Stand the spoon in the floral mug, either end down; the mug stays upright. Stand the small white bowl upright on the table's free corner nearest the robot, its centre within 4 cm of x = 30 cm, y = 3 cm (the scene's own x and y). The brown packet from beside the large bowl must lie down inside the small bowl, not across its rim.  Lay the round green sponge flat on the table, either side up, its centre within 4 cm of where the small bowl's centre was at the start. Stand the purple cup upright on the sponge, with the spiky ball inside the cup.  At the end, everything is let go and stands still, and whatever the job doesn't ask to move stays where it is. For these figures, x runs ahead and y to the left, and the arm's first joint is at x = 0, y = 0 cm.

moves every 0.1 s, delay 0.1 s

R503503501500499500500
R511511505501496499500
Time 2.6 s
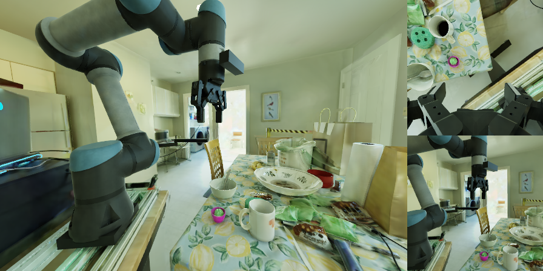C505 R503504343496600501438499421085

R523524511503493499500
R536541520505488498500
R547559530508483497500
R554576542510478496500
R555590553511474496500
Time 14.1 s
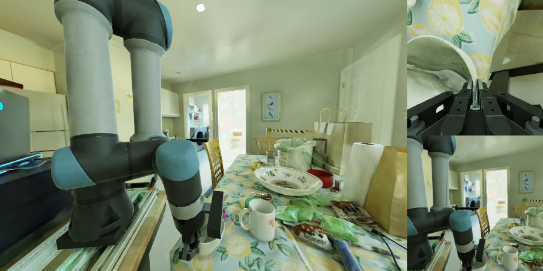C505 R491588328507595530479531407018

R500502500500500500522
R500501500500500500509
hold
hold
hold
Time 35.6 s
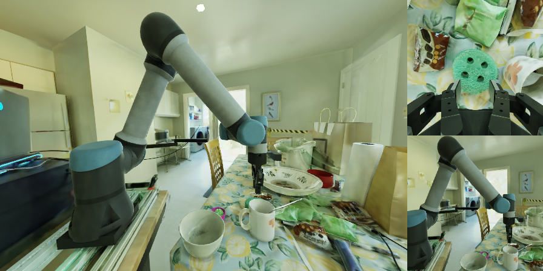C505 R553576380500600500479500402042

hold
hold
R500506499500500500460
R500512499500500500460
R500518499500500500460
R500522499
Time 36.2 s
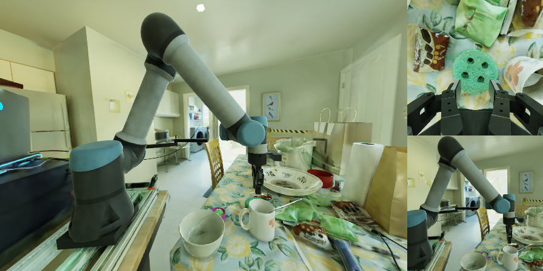C505 R554577380500600500479500402029

R499524499500500500471
R499525499500500500485
R499526499
R499523498
R499522498
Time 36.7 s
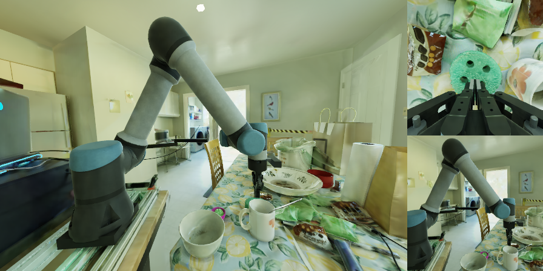C505 R554584380500600500479500402001

R499522499
R499521499
R499519499
R499516499
R499512498
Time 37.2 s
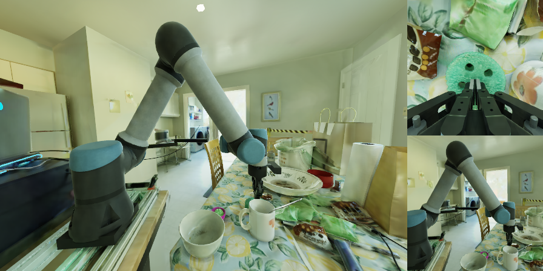C505 R554590380500600500479500402001

R498508500
R496505502
R492503506
R488503510
R485502514
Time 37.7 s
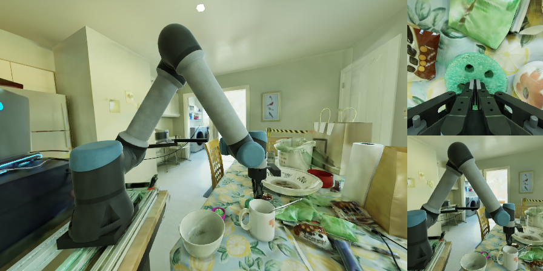C505 R553591380500600500479500402001

R483502517
R482501518
R481502519
R482502517
R482502517
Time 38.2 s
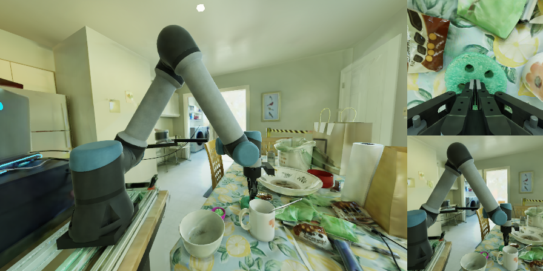C505 R549591385501600500479500402001

R482502517
R481501518
R480501518
R479501519
R479502519
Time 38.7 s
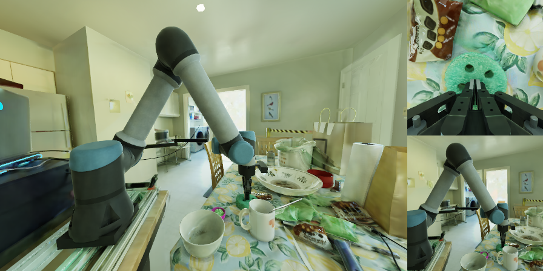C505 R545591391501600500479500402001

R480502519
R484501515
R484501515
R483501515
R482501516
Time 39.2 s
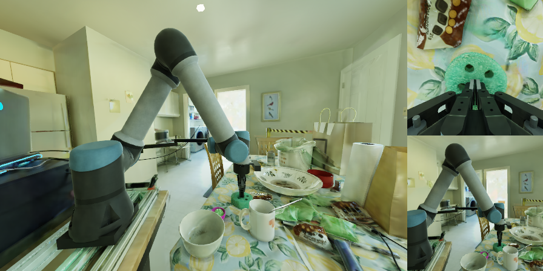C505 R541591396501600500479500402001

R481501517
R480501518
R480501519
R480501519
R484501515
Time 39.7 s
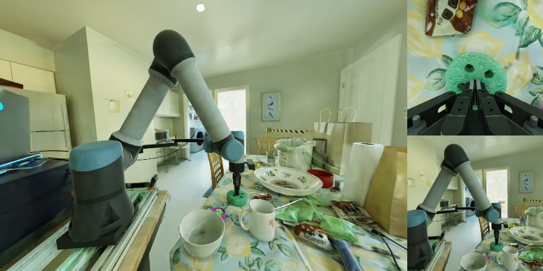C505 R536591401501600500479500402001

R484501514
R484501515
R482501516
R481501517
R481501518
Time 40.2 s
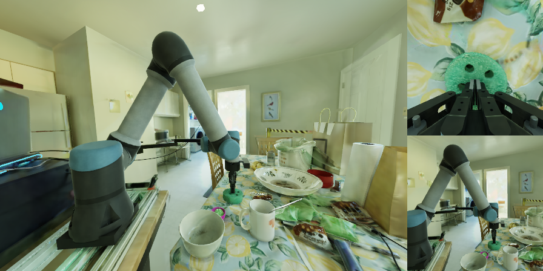C505 R532591406501600500479500402001

R481501517
R482501516
R485501513
R488501510
R490501507
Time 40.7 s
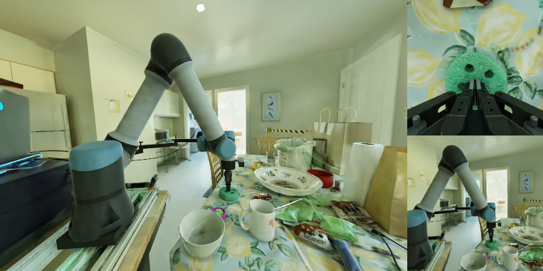C505 R528591411501600500479500402001

R492495504
R494489503
R495485501
R497481500
R498478499
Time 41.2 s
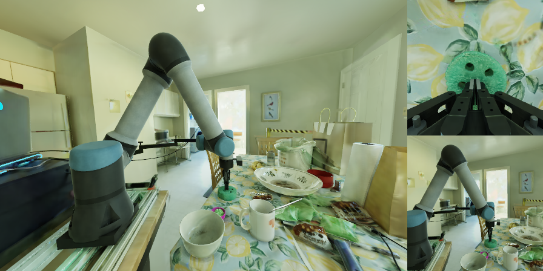C505 R526589412500600500479500402001

R499476499
R500478499
R500483500
R501489500
R501493500
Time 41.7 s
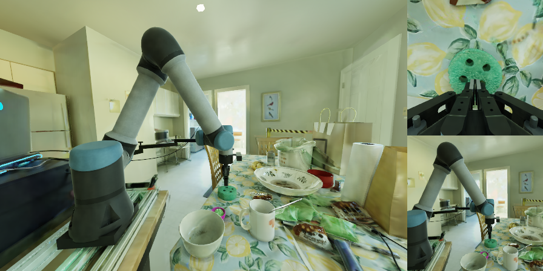C505 R526584411500600500479499402001

R501496500
R501497500
R501497500
R501497500
R501498500
hold
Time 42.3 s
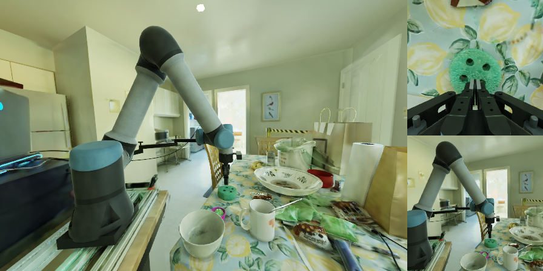C505 R526583412500600500479500402001

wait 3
R505501499501499499499
R520502498504495496499
R540503496507491491499
R563504491510485486499
R580504486512481480499
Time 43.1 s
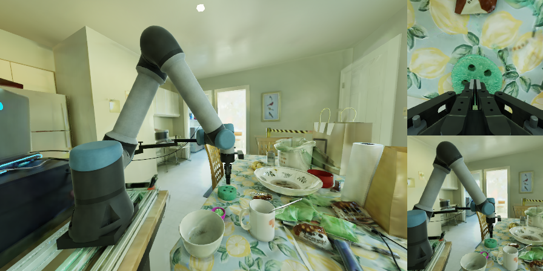C505 R532583411505600504484504401001

R591502479511478476499
R591500474510477475499
R582498473507479476499
R564498476504484480499
R542499482502489486499
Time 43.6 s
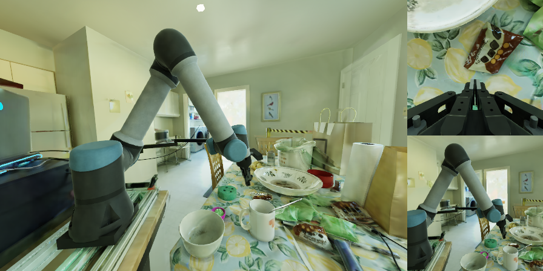C505 R558582405526595518509516402001

R525501489501494492499
R513502493501497496499
R506503496
R503503498
R501503499
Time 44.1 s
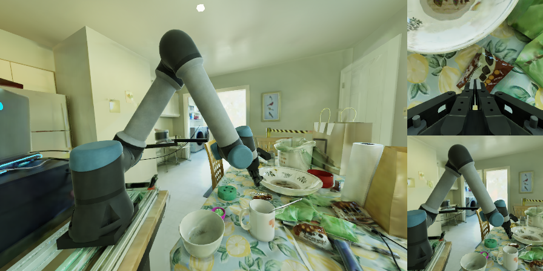C505 R564582402532593520515516402001

R500502499
hold
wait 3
R503504503
R507508505
R511512507
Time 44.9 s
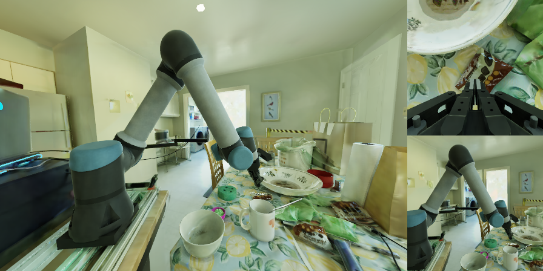C505 R565583402531593520515516402001

R513514509
R512512508
R512512509
R513513509
R514514510
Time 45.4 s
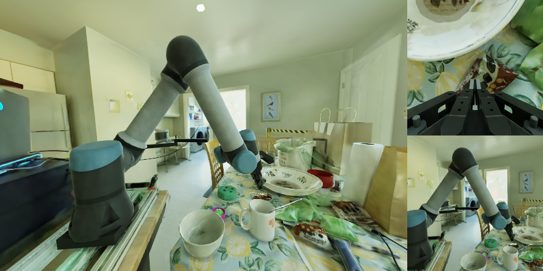C505 R568587404531593520515516402001

R515515511
R513512509
R510512508
R508511506
R505509505
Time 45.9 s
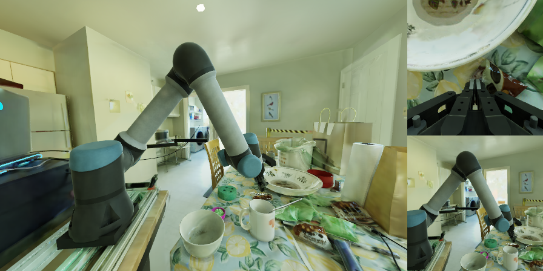C505 R572591406531593520515516402001

R504508504
R501505502
R498504500
R492502496
R487502492
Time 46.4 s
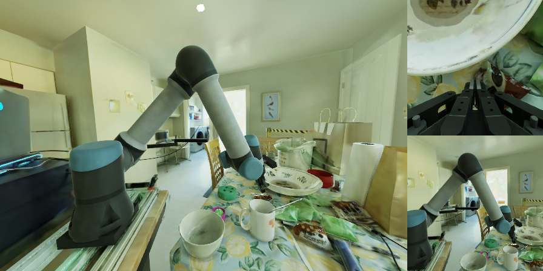C505 R572592407532593521515516403001

R483501489
R481500487
R481500487
R483499488
R486499491
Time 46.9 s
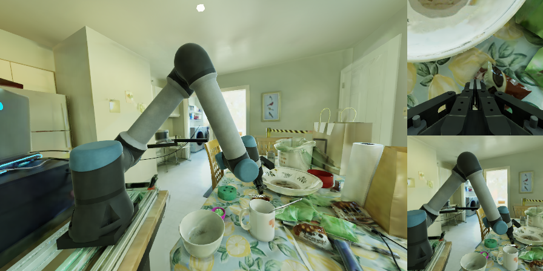C505 R568593404532593520515516402001

R489499493
R493493495
R495487497
R497481498
R498477499
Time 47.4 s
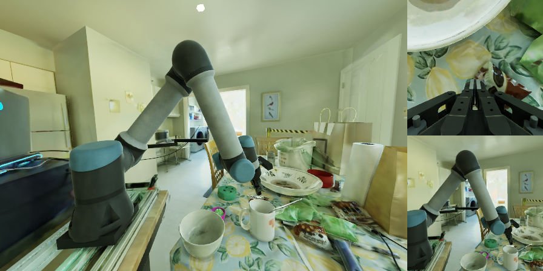C505 R565592402531593520515516402001

R498481498498507504540
R497486497497513508540
R497491497497513508540
R497493497497516510540
R496495497497517510540
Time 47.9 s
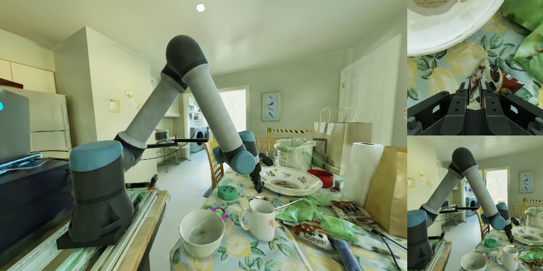C505 R564588401527595516505515401028

R497495498497516510540
R497496498497517510540
R497496498497516510540
R497496498497516510533
R497496498497514509519
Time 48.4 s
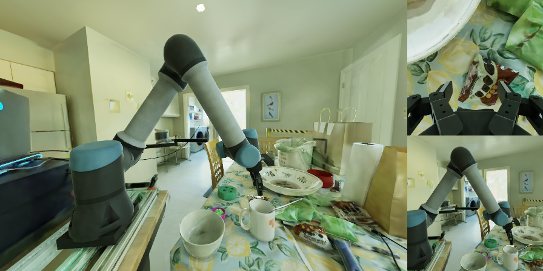C505 R563588400519598509486512402079

R497496499497514508506
R497496499497514508500
R497496499497514509500
R498496499497513508500
R498496499497513508500
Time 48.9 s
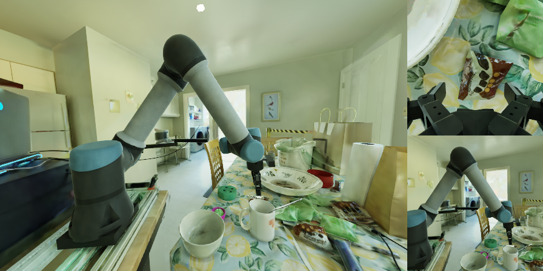C505 R562588399509599504470506405085

R497496498497514509500
R497496498497515509500
R497497499498513508500
R497498499498509506500
R498499500499506504500
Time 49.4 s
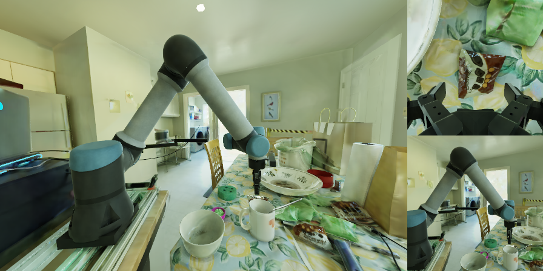C505 R561587398502600501457502410085

R499499501499503502500
hold
hold
hold
hold
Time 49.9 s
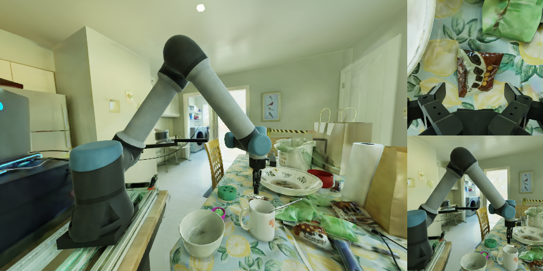C505 R561587398500600500455500411085

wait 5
R499506498500502500500
R498512498500504500500
R498514497500505500500
R498518497500504500500
R499521498
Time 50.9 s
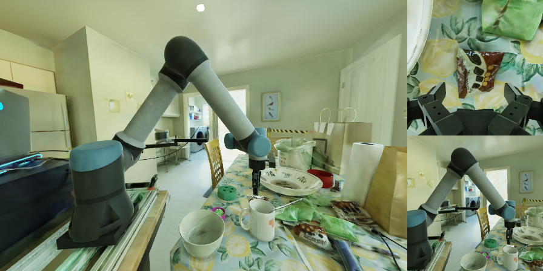C505 R561590398500600500453500412085

R499523498
R499525498
R499525498
R499526498
R499522498
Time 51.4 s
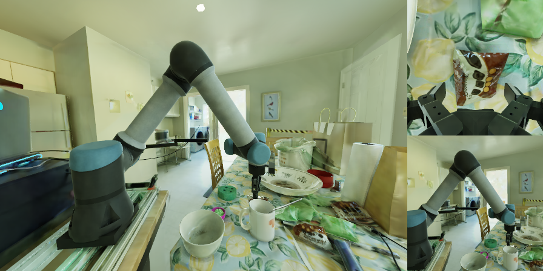C505 R561596398500600500452500412085

R500517498
R500513498
R500508498500501500460
R500505498500501500460
R500503498500501500460
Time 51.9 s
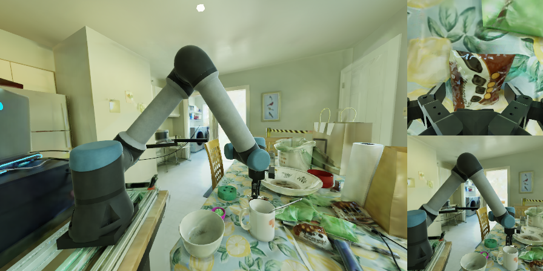C505 R561600398500600500452500412085

R500501498
R500501498500500500473
R498498498500500501478
R498499498500500501478
R498499498500500501478
R498499498
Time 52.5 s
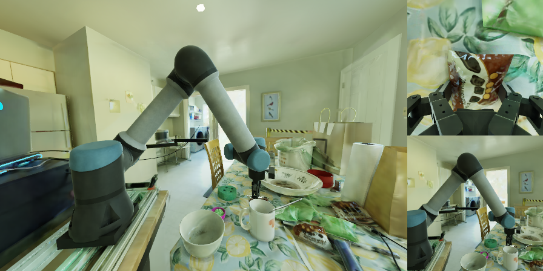C505 R561600398500600500452500412066

R498499498
R499499498
R499499498
R499493498
R499487498
R499481499
R500477499
R500474500
R500476500
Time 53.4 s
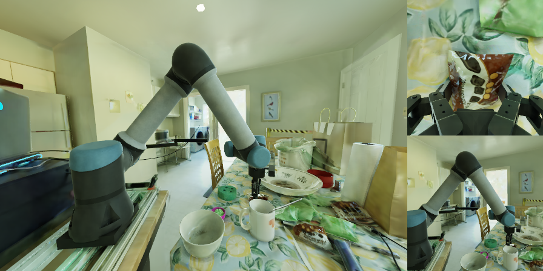C505 R560596398499600500452499412066

R500475500
R501475500
R501474500
R501473500
R501472500
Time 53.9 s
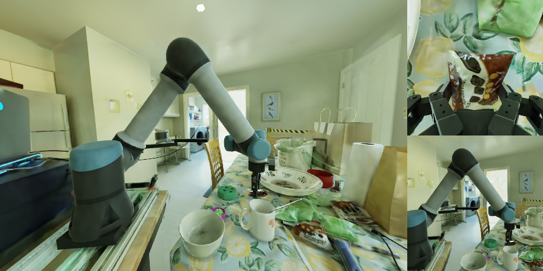C505 R560589398499600500452499412066

R502474500
R502474500
R502474500
R502473500
R502472500
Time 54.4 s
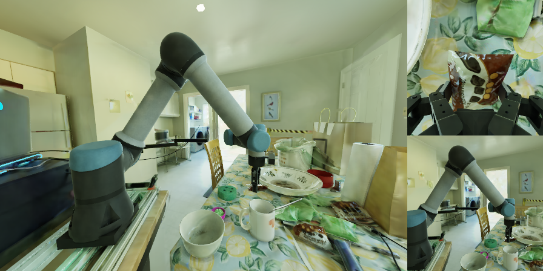C505 R560583398499600500452499412066

R503471500
R503474500
R503480500
R502486500
R502490500
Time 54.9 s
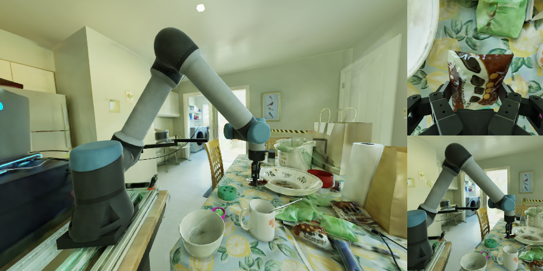C505 R560576398499600500452499412066

R502493500
R502495500
R502495500
R502496500
R502497500
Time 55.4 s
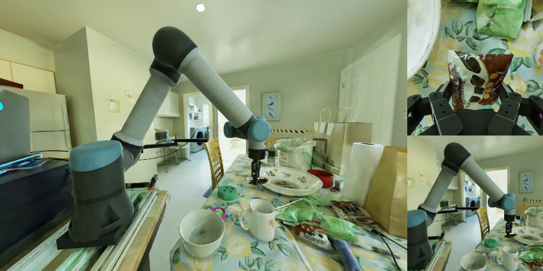C505 R560575398499600500452499412066

R501498500
hold
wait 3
R497500493
R487497473
R472492446500500502490
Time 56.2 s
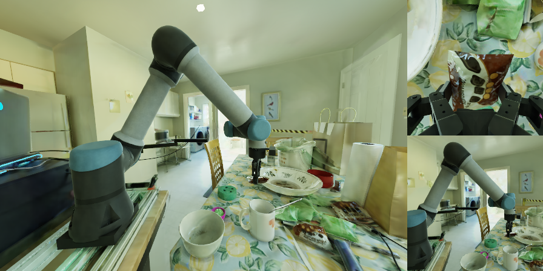C505 R560574397500600500452500412066

R450488416500500503490
R426486394501500505490
R435490412501500504490
R417492408502500505490
R400497411502500505490
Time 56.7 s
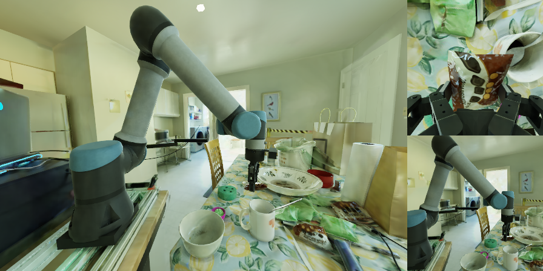C505 R541570369495600501452498412066

R417499432502500504490
R403503435503500504490
R396508446503500504490
R391512454504501504490
R398514466504501503490
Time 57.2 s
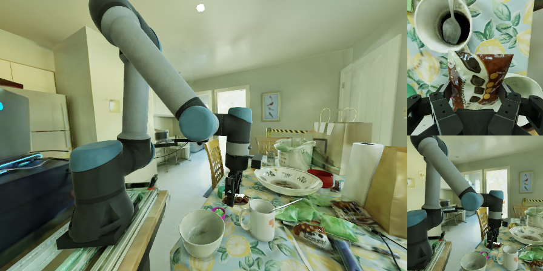C505 R515570350492600503452499412066

R418514478503501502490
R445511489
R467507495
R483504498
R491502499
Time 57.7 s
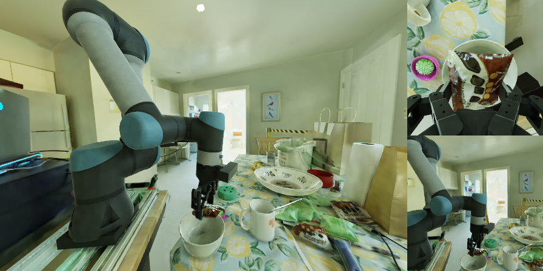C505 R496573345490599506451500413066

R495502500
R497501500
R498501500
hold
hold
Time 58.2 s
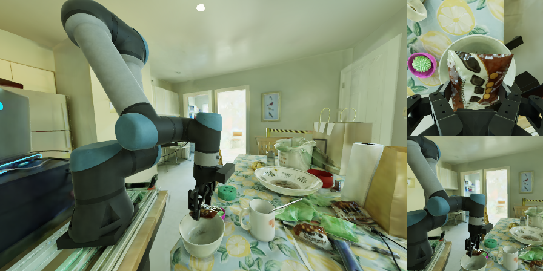C505 R495574344490599506451500413066

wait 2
R501506500
R501512500
R501518500
R500522500
R500524500
R499525500
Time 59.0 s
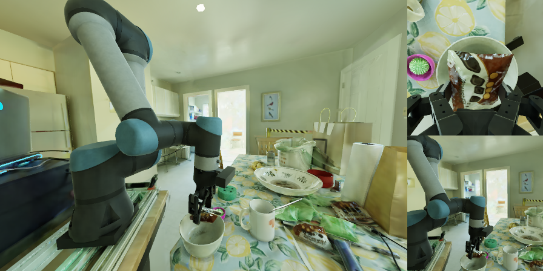C505 R495578344490599506451500413066

R499520501
R499520501
R499521500
R499522500
R499524500
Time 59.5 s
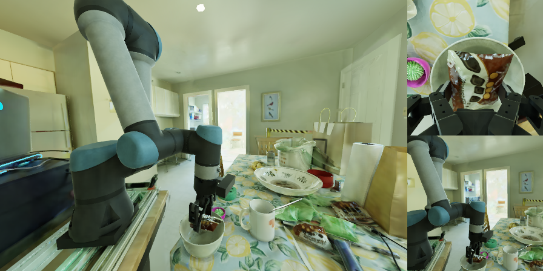C505 R495584344490599506451500413066

R499525500
R499526500
R499520500
R499514500500499501514
R499509500500499501512
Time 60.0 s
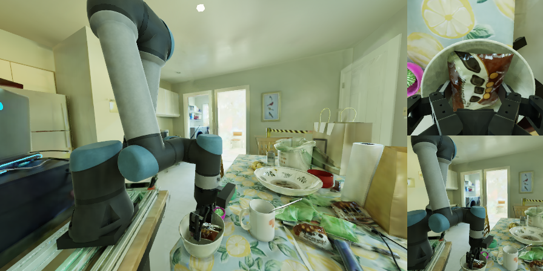C505 R495591344490599506451500413066

R499505500500500501512
R500503500500500501512
R500501500500500500508
hold
hold
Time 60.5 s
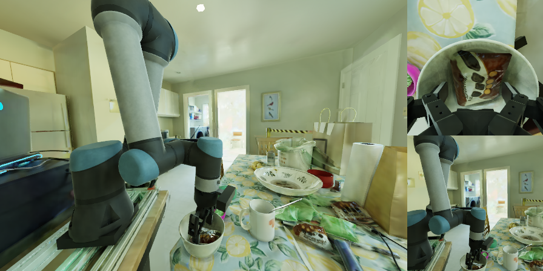C505 R495592344489599506451500413078

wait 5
R500494501
R500488501
R500483501
R500479500
R500476500
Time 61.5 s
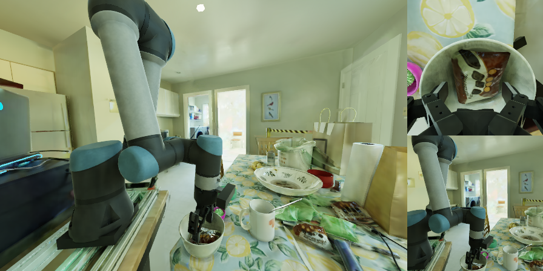C505 R495589344490599506451500413078

R500476500
R501475500500500500494
R501475500500500500494
R501475500500500500494
R501475500
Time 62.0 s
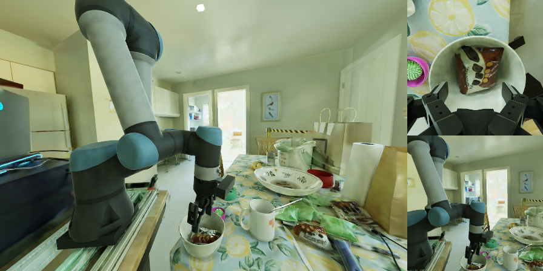C505 R495582344490599506451500413073

R501479500
R501485500
R501491500
R501495500
R501497500
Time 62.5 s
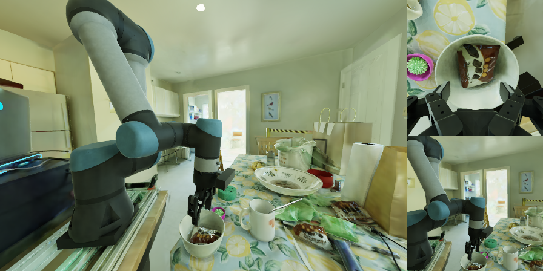C505 R495578344490599506451500413072

R501498499
hold
hold
hold
hold
